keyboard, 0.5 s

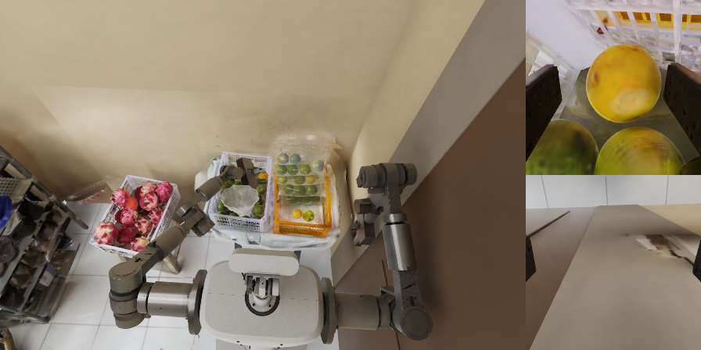R 467 1307 562, 1 100 4, 9 -4 100, 94. L -1 1378 962, 56 71 43, 27 33 -90, 60. Camera 1447, 1 82 57, 100 -1 0

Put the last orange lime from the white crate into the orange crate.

L> d6 f20 w4 i3 q1 x9
